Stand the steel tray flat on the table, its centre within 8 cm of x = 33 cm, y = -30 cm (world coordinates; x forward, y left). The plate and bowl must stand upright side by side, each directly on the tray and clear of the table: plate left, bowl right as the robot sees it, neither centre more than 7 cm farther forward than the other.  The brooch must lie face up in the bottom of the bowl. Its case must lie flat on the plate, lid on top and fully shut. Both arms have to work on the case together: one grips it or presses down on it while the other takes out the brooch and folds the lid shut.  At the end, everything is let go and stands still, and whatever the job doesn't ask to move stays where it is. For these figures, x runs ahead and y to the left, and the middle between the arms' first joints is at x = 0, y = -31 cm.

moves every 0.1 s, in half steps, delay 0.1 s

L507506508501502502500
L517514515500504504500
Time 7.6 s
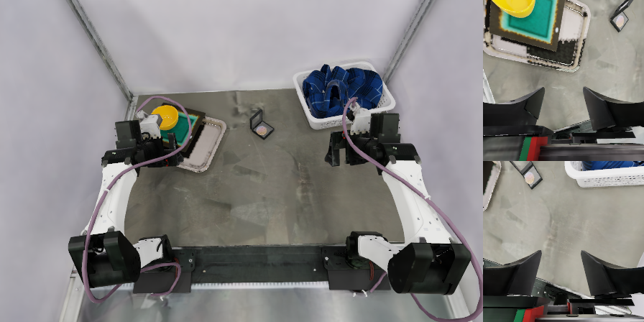C559 R568686365472573562596517522087 L429690371524574563597479488087

L533530532500506506491
L546542548502508510491
L541538552505506511494
L539536559509506511493
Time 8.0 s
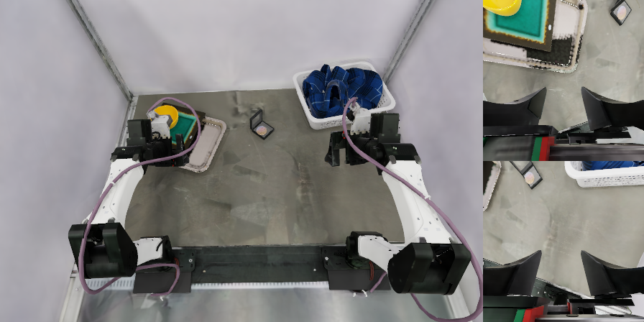C559 R568686365472573562596517522087 L436696374526577558596482481078

L540532566512504513493
L544534571512506513494
L549538573512506513492
L549534577513506512492
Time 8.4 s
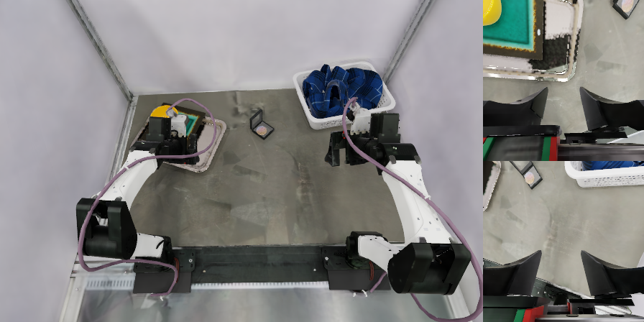C559 R568686365472573562596517522087 L444705380525580555596487475069

L548522580515506511495
L532500569518502508500
L531488570520502507494
L526484565519502505493
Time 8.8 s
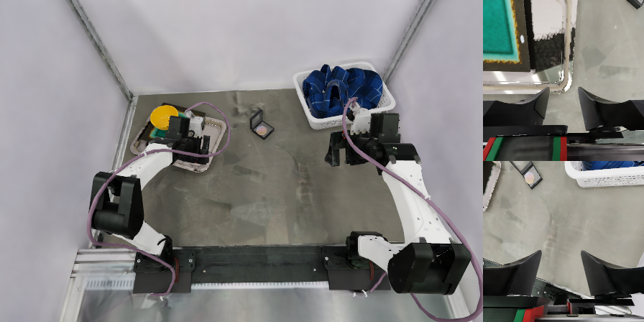C559 R568686365472573562596517522087 L450712385524581553595492470063

L529490566518502506495
L528496558515504505500
L523494551515502505500
L520486548514502503500
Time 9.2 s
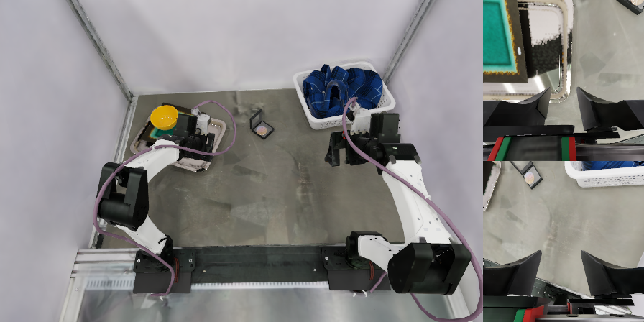C559 R568686365472573562596517522087 L454715390523581554595495468058

L514478544516500502500
L514478544516502502500
L514482540514502503500
L517486541512502504500
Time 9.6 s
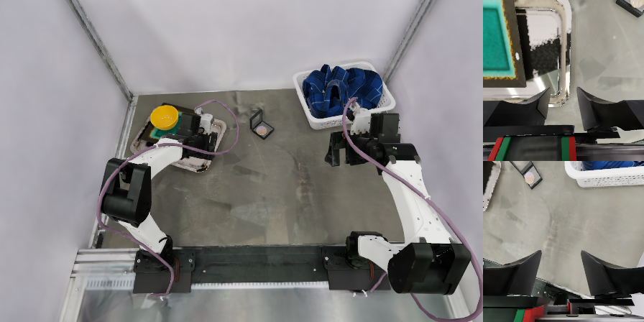C559 R568686365472573562596517522087 L455716392522581555595496468058

L517488541512502504500
L514484540514502503500
L509480537513502501500
L505476534513500501500
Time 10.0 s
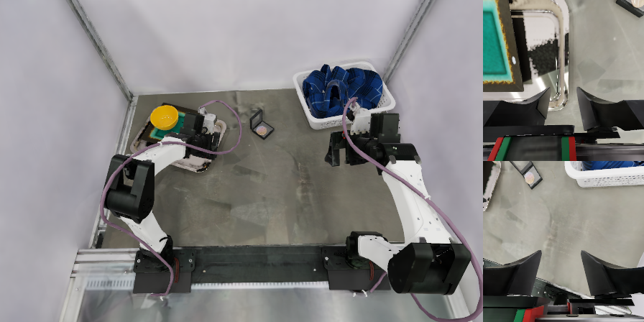C559 R568686365472573562596517522087 L457718393522581554594497467058

L505476533513500501500
L504476531513500501500
L506476530513500501500
L506478530512502502500
L505478528512502502500
L505478528512502502500
L505478528511502500500
L505478528511500500500
L505478528511500500500
L505478528511500500500
L505478528511500500500
L505478528511500500500
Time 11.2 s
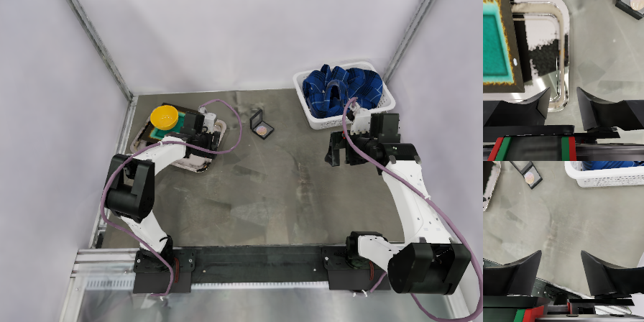C559 R568686365472573562596517522087 L457717394522580555594497467058

L504480524511500500500
L502488516509502501500
L501496508
hold
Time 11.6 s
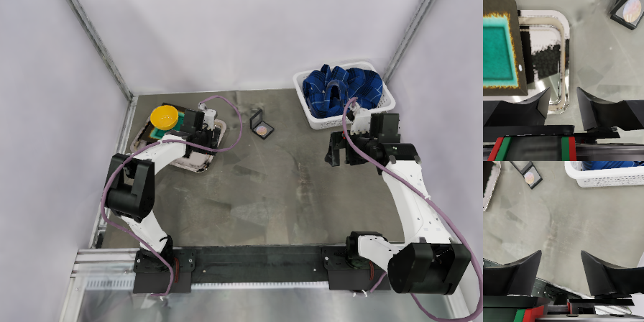C559 R568686365472573562596517522087 L458715397522578559594498467058

hold
hold
hold
L500504500
L499508498
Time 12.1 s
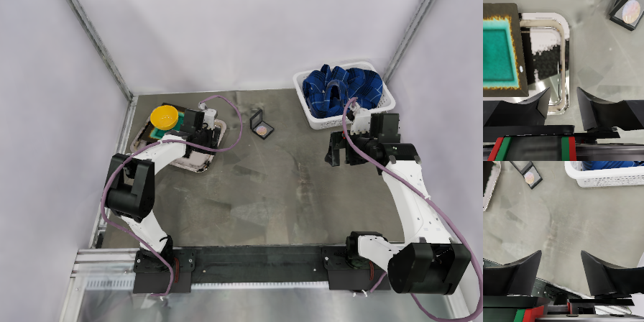C559 R568686365472573562596517522087 L458714398522577559594499466058

L501514497
L502520495
L503526492
L502530488
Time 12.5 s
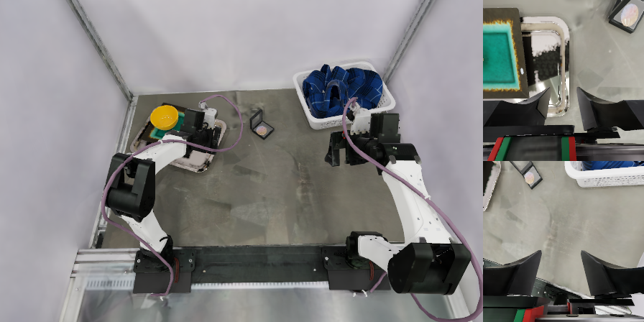C559 R568686365472573562596517522087 L458714399523576560594499466058

L500534485
L499538483494498502500
L498534484494498502500
L498532486494498502500
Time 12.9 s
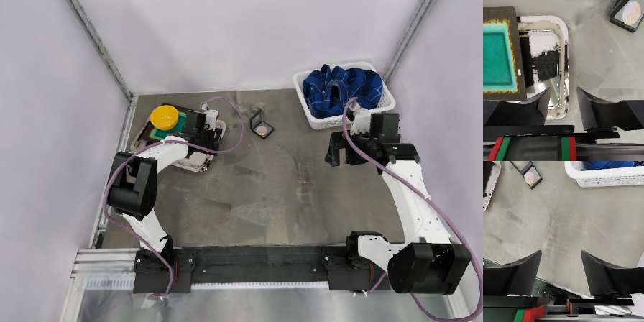C559 R568686365472573562596517522087 L459717399523576560594500465058

L498532486
L498534484
L497534482494498500500
L495534483494498500500
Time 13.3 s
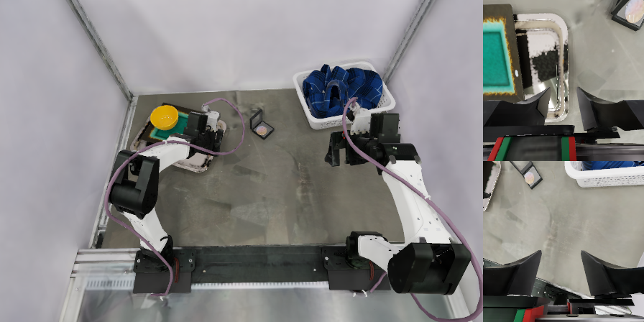C559 R568686365472573562596517522087 L459719399522577560594500465058

L496534484
L497536486
L496532484
L496532484
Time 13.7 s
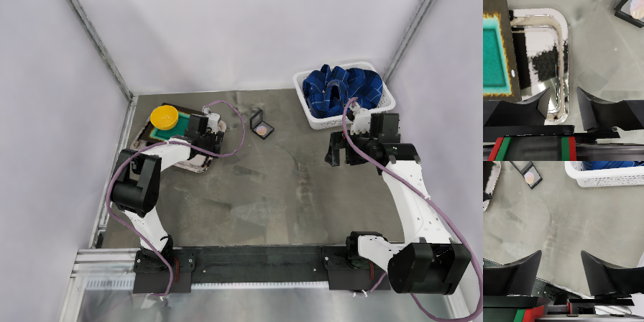C559 R568686365472573562596517522087 L460722399522577560594500465058

L496532484
L496534484
L495536483
L495538483
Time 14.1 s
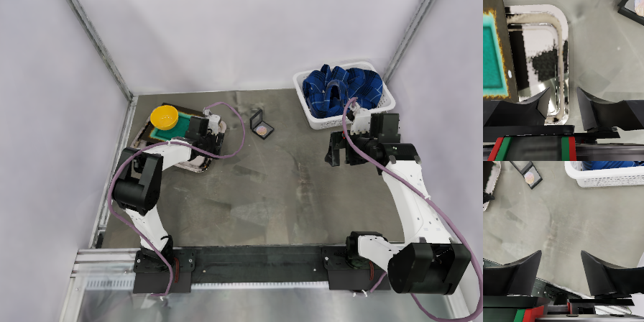C559 R568686365472573562596517522087 L460724399522577560594500465058

L496534484
L496534484
L496534484
L496532484
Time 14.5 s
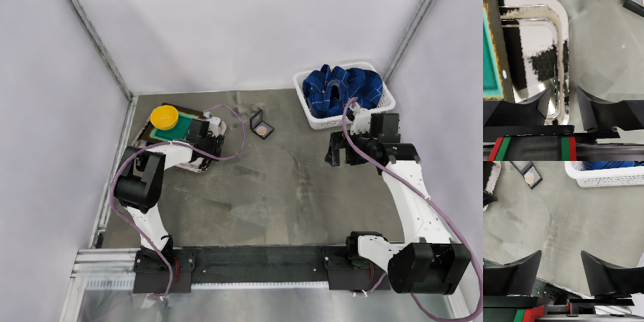C559 R568686365472573562596517522087 L460727399522577560594500465058

L495534483
L500500500500500500500
L500500500
hold
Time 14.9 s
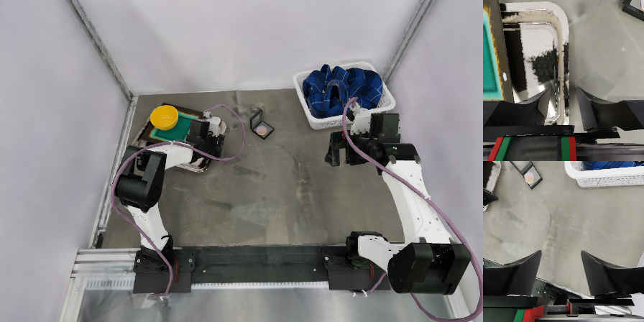C559 R568686365472573562596517522087 L460727400523575562594500466058

hold
L498504494
L498504494
L498504494
L495500487498500501482
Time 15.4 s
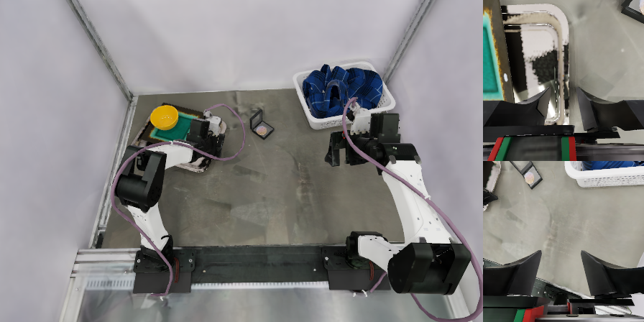C559 R568686365472573562596517522087 L460726401523575562594500466058

L493496477498500501482
L493498477498500501460
L493498477498500501460
L494494481498500501468
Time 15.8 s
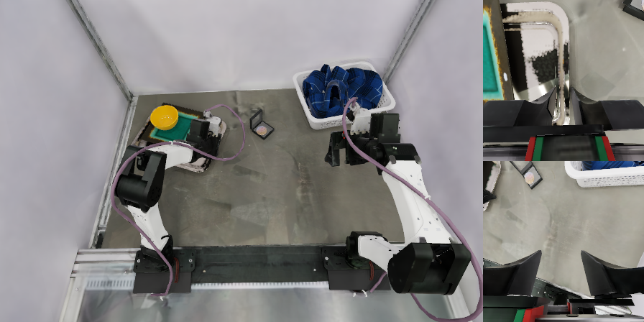C559 R568686365472573562596517522087 L460726400522575562594501465019

L492498481497498499482
L494498481497500499482
L494498481497500499482
L494498481
L494498481
R503502501500498500500 L498498473
R506502504501496497500 L503498466495502498490
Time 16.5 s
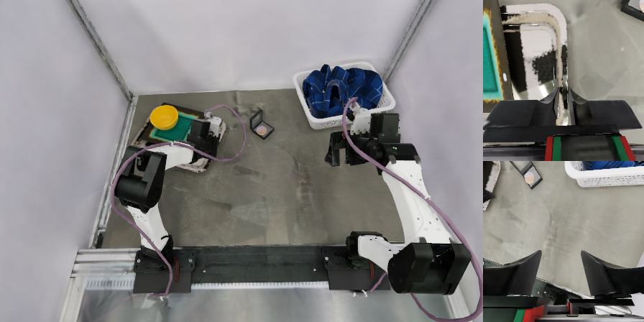C559 R568686365472573562596517522087 L460726399522575563594502465019

R515506509501488497492 L517498452491504499490
R521508513502480495492 L531498440488504498490
R527510517504474494488 L545498421488506496490
R525504520506468493493 L557498407485506495490
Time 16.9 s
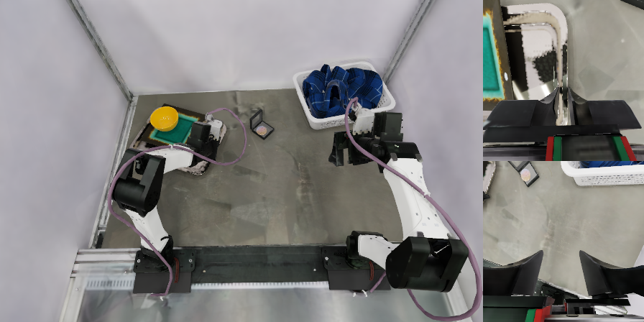C559 R573689366472575560596516525078 L461726394521576562593505462018

R522498521510466492489 L566498404486506493490
R521492524510464494493 L572498406487506490490
R511484521511470495495 L558496426491502489490
R512484523511470495493 L562496429490500487490
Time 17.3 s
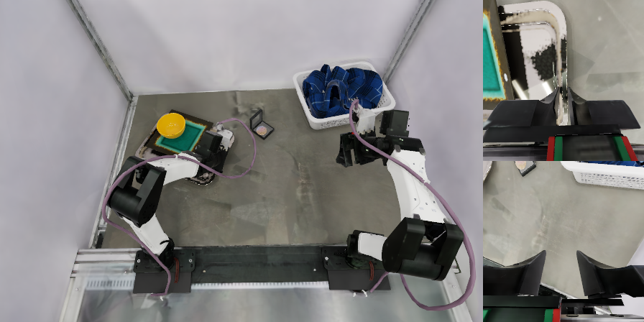C559 R578692369468576557593512536067 L469726382522578559590507457018

R514486523511470495493 L566496430492498486490
R510486520509474496495 L561496438492498486490
R515488520509474496493 L570496433492498486490
R515488520511472495493 L577496434492498486490
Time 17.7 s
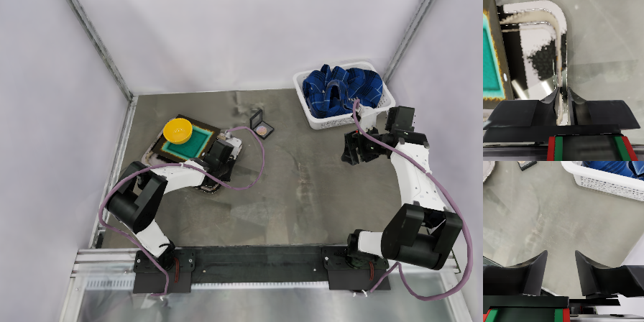C559 R581693371465576555589509544059 L476726374522578558589507456017

R512486519510474498495 L568494444492496486490
R515488520509474496493 L577496440491494484490
R514488518509472496493 L582494443491492484490
R509486518508474499495 L575494452491492484490
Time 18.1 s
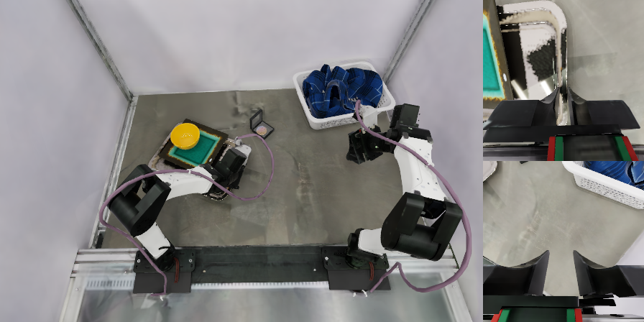C559 R584694373462576552585505553048 L483726367522578559589508456017

R511488517508474499494 L588494455491490484490
R511490517508474499494 L595494463493488483490
R506490515508476499500 L588494473495486483490
R503488514507480501500 L597494469495486483490
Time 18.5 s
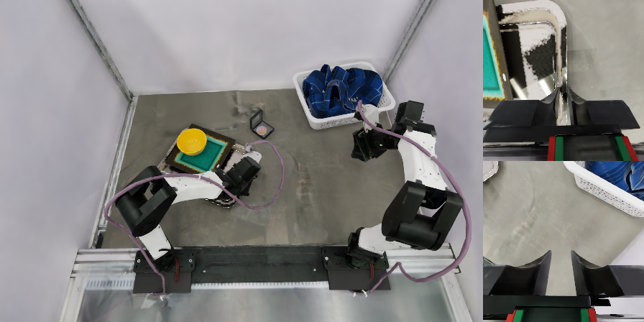C559 R588695375460577550580503560042 L493726360520578559590509457017

R499486509507482501500 L604494468495484483490
R497484510506486504500 L595494474493484483490
R495484509506490504500 L602494474495484483490
R492482507504492505500 L606496474494482481490
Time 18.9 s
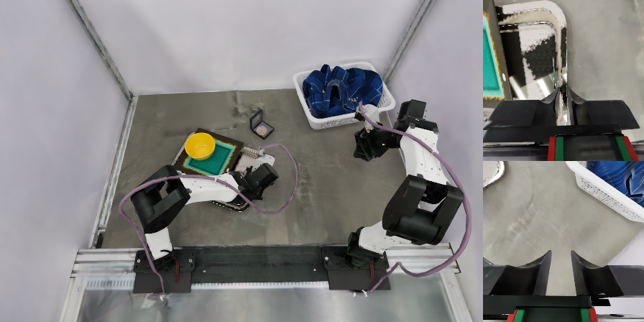C559 R589695376458577548577501564042 L502726357518578560591509460017

R490482506504494505500 L595496478494482481490
R490482506504494505500 L604496479494482481490
R490484506504494505500 L610496479494480481490
R492484506504496505500 L599496483494480481490
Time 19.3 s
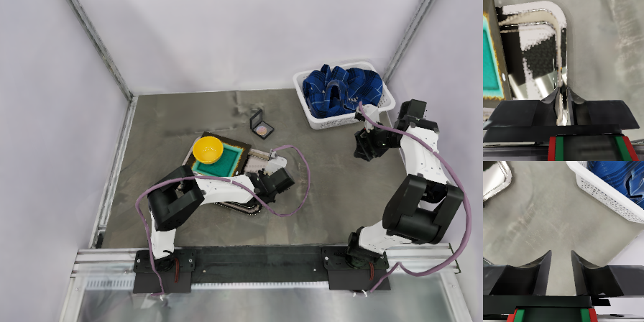C559 R589695376458577548576501565042 L513726355514578561593510466017

R492484506505496507500 L605496483494480481490
R492484506505496507500 L609498481494478481490
R490484506504496505500 L598498486494480481490
R490484506504496505500 L604500485495478483490
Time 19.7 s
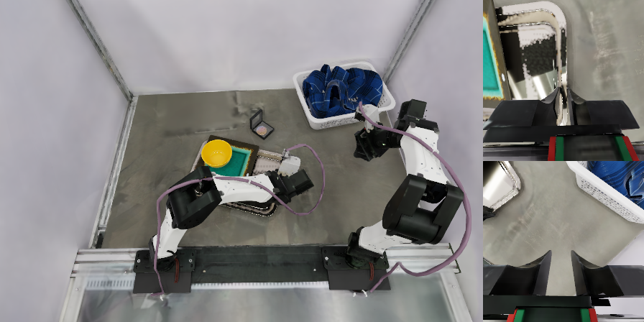C559 R589695376458577548576501565042 L525726355510578562596510472017

R492484506504496505500 L606500485495478483490
R492484506504496505500 L595500489495478483490
R492484506504496505500 L599500490495478483490
R492484506504496505500 L599502490495476483490
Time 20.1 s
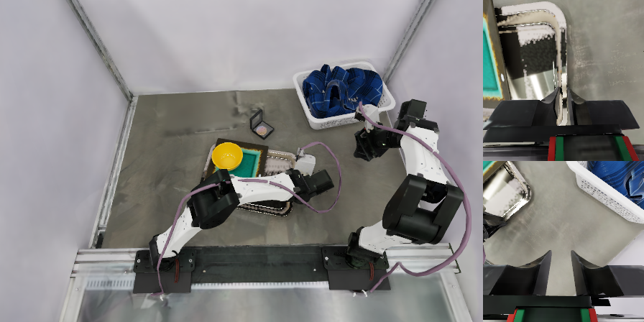C559 R589695376458577548576501565042 L536726354507578563597509478017

R492484506504496505500 L585502491495478483490
R492484506504496505500 L569502489498482484490
R492484506504496505500 L551504483497484486490
R492484506504496505500 L542504487497484486490
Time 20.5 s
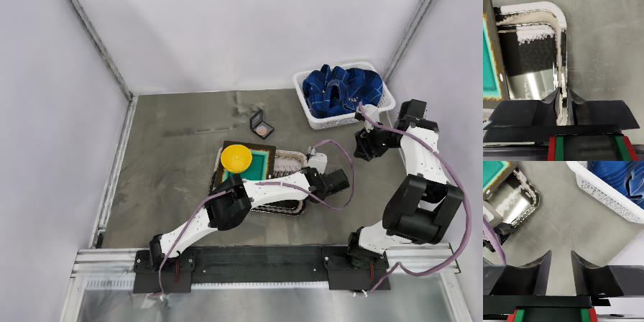C559 R589695376458577548576501565042 L546726355504577563598508484017

R492484506504496505500 L533504486497488486490
R493488505504496505500 L524504486497490486490
R494494502 L523504486497490486490
R496498500 L523504486497490486529
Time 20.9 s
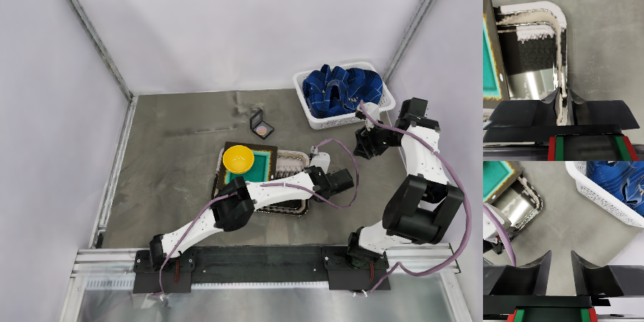C559 R588693376456575549575500566042 L547726356503577563599508486017

L523504486497490486529
L522504485497492486526
L513508490499494492500
L505510496
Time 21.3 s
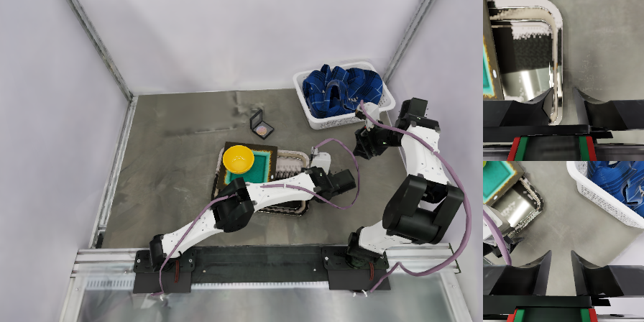C559 R588693376456575549575501566042 L550725354506578562599501488045

L498512501
L496512502
L496512502
L496512502
L496502502
L496490502
L491462504
L486434503
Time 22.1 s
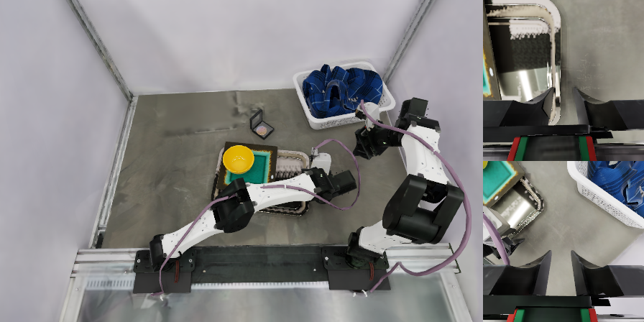C559 R588693376455575549575501566042 L551724354507578563599500490045

L464420508499510503495
L443416513500520504495
L434422512500524506500
R491504499500496500500 L441402524505532496494
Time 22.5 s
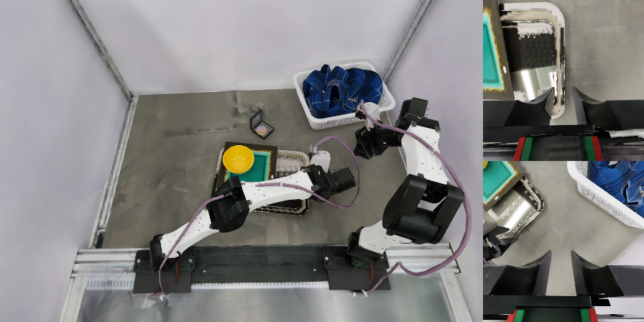C559 R588693376455575549575501566042 L544718351507580560599504483040

R482506499500494500500 L447398539506534489494
R478508498500492500500 L442416537506536493500
R454518497498484501490 L441424539508540493494
R428528497498474501490 L437434537508544493495
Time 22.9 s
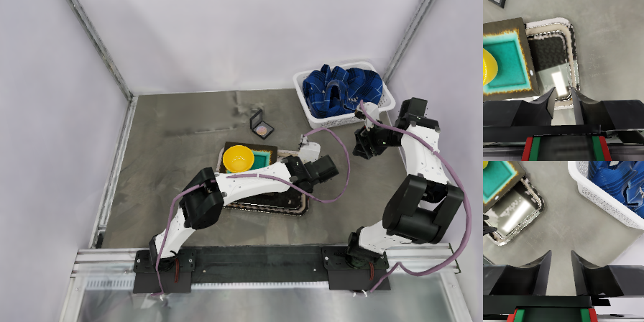C559 R587693377454575548573501568039 L535706355519579559595500470033

R429530495498474501493 L445450529507540495500
R423538492501472502493 L447454530508542493495
R424540494503472501494 L450458531507544491495
R426538498503472501500 L447470524506542493500
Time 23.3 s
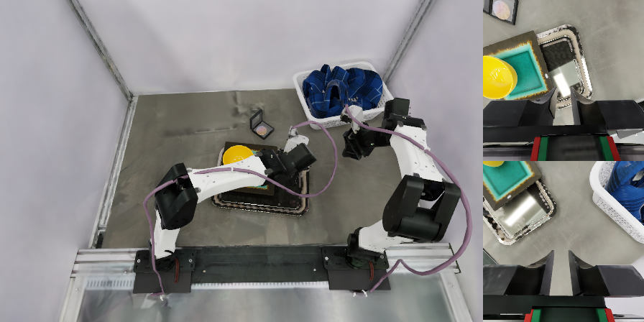C559 R575697376448575540563503578027 L525702358530578555589498454026

R418536499503470501493 L444470527508542493495
R418536501505470502493 L444470527509544490495
R424538499503472501495 L449476523508542493500
R419540497503470501493 L447478524510544492495
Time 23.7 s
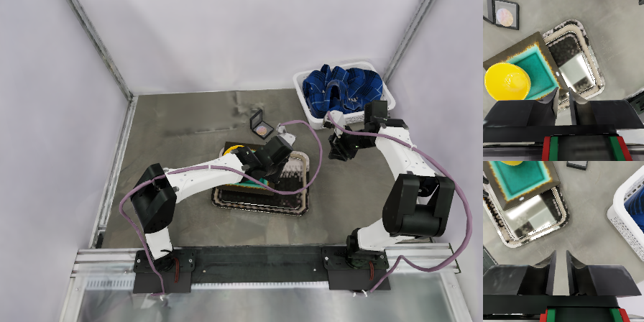C559 R563700375441575531550503587020 L514701361539578549580497440021

R418540499503470501494 L447478524509546490495
R424538499503472503495 L449482519510544492500
R420540496503470503494 L444480521510546492495
R419540497503470503495 L444478521511548491500
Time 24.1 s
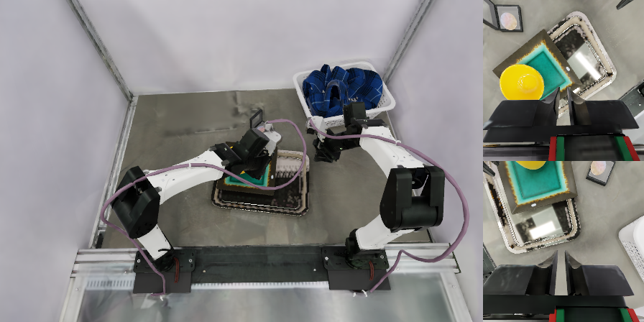C559 R551705375437574523537503593012 L505700364548577542570495429015

R424536494505472502500 L448482515510546492500
R418536495503470503500 L441482513510548492500
R419534497505470502500 L436484513509552490500
R432530498505474502500 L447488507508548493500
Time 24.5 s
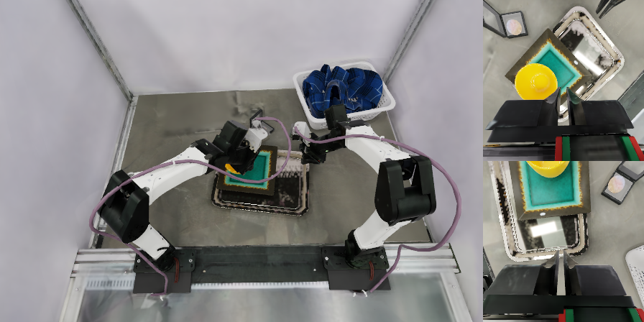C559 R539710374434574512522504597008 L495699368557574535556495418012

R442520502505480502492 L437492504506550493494
R456506509508484503492 L432496498504556494494
R467498514510490504500 L445498492502548495500
R476498510508492503500 L438504495504548494496
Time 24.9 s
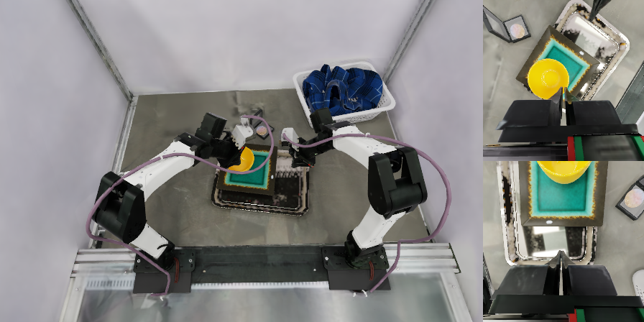C559 R533713374433574506513504599000 L484699372564573526542495409003

R483498507508494503500 L441510492503554492500
R489498505505496502500 L451508492503548490500
R489498505505496502500 L442522500501548491500
R489498505505498502500 L447530498503550490500
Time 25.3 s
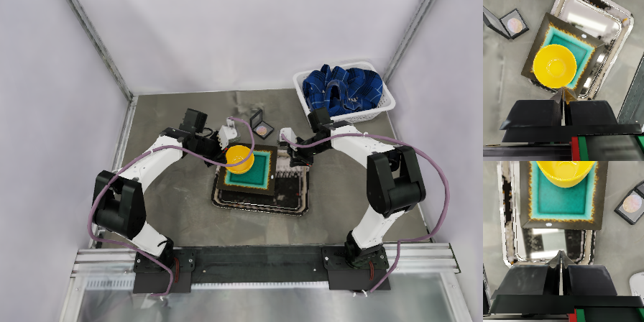C559 R532713374433574506512503599000 L474702373568572515526496404000

R489498505505498502500 L452530498502548488500
R489498505505498502500 L454530497502544488500
R489498505 L465524493502540488500
R489498505 L473518492501536487500
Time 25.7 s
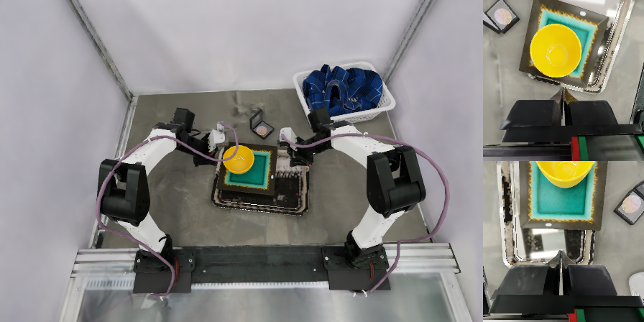C559 R532713374432573506512503599000 L466708375570572504509497400000

R490500502 L478514489499530487500
R492500501 L483510490499524487500
R492500501 L487504490497520488500
R493500499 L494498490497514488500
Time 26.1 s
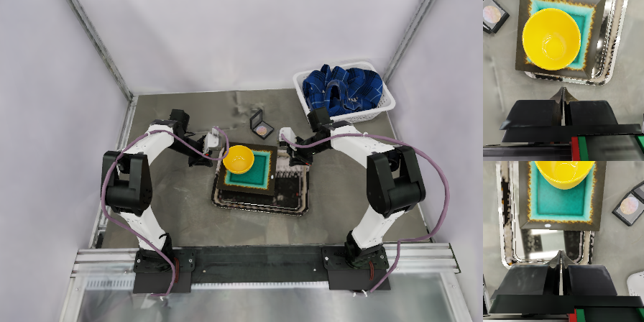C559 R532713375432573507512502599000 L462712376570571498498499400000

R493500499 L494498492497512488500
R493500499 L494500490495510487500
R493500499 L492502490495510487500
R493500499 L491504493493510488500
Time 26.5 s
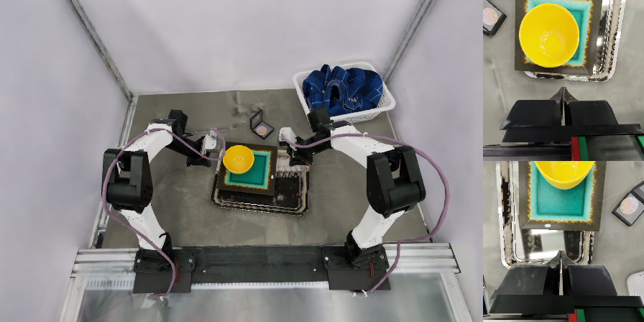C559 R532713375432573507512502599000 L460713376570571495493500400000

R493500499 L493500492493510488500
L499494492495508487500
L502492488493504488500
L504490488493502488500
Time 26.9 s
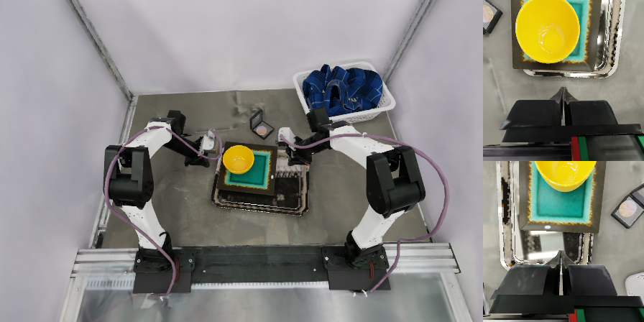C559 R531713375432573507511501599000 L459714377570571493490500400000

L504490488493502488500
R501502497 L505490487493502488500
R501502497 L505490487493502488500
R501502497 L504490488493500488500
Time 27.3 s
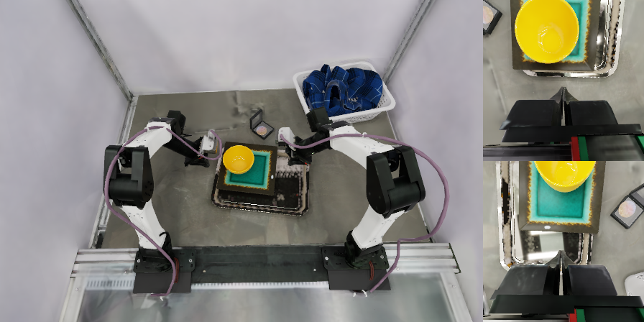C559 R531713375432573507511500599000 L459714377570571493490500401000

R501502497 L504490488493500488500
R503502497 L505490487491500489500
R503502497 L504490488491500489500
R501504497 L504490488493500488500
R503504497 L504490488493500488500
R501502497 L504490488493500488500
R503502497 L504490488491500489500
R503504497 L504490488493500488500
R503504497 L504490490494500490500
R503502497 L505492491494502492500
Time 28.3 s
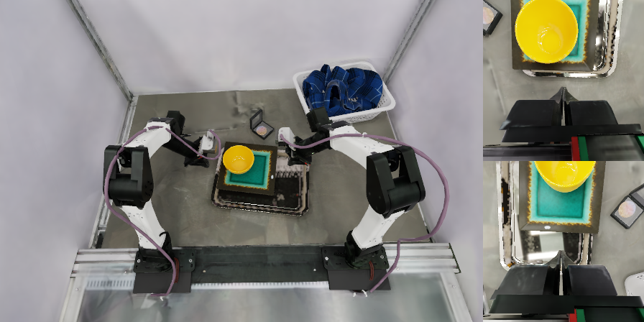C559 R531713375432573507511500599000 L459714377571570493490500400000

R503502497 L504492490494502492500
R503502497 L504492490494502492500
R501502497 L505492491494502492500
R503502497 L503494492494500492500
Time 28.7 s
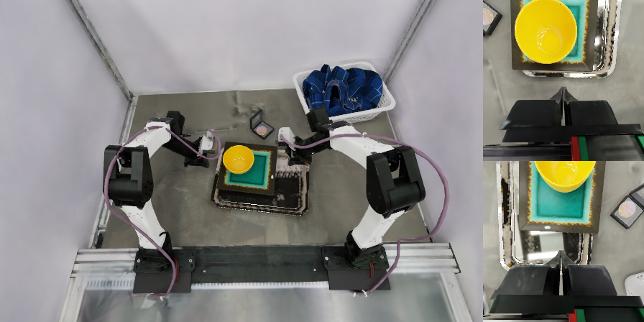C559 R531713375432573507511500599000 L459714376571570492490500401000

R503502497 L504494494494500492500
R503504497 L504494494495500493500
R503504497 L504494494495500493500
R501504497 L504494494495500493500
R493508494 L504500500495502493500
R485514491497502499500 L507508506495504493500
R466532481497506499500 L510528520495508493500
R453546476497510499500 L514546529495510493500
R461558484499512498500 L512556523496508495500
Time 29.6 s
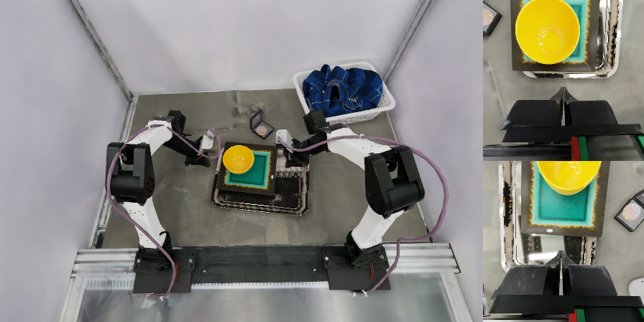C559 R526716371431572505510503599000 L459717379572569489488498401000

R477560503505512496500 L510560513498506494500
R496548523507512497500 L509542505502504495500
R506544526507510495500 L508532503504504494500
R508528520507508495500 L507522495502502495500
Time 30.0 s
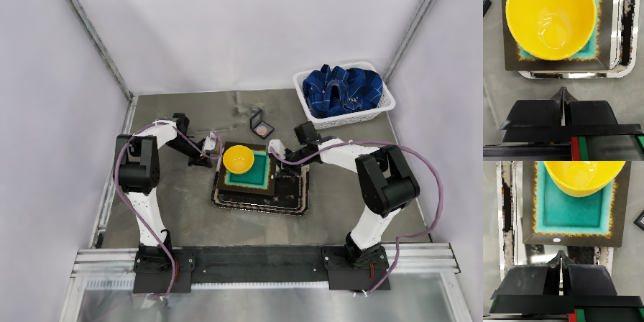C559 R522724369430571506512504599000 L460724382572569488486498401000

R509516518507506495500 L507516491498502494500
R504510516504506494500 L510512487496502495500
R501508513504506494500 L514508486496502495500
R486506514501506493500 L522506485496502495500
